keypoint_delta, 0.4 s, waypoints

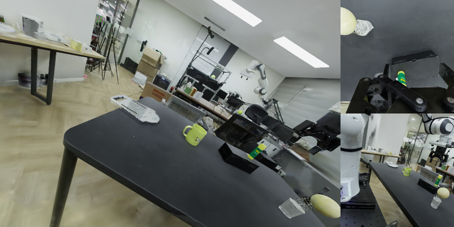R 646 19 364, 1 100 4, -97 0 24, 84. Camera 306, 20 36 91, 88 -48 0

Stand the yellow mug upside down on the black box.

R451572501402518467432455518
